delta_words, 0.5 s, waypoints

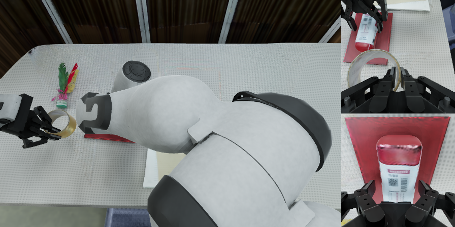R -193 792 347, -34 94 4, -11 0 -99, 76. L -353 700 252, 50 86 -2, -3 0 -100, 9. Camera 835, 0 91 42, 100 0 0

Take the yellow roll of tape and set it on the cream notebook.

R left 35 up 176 near 6 ccw 1 tipleft 3 close 38 L close 9
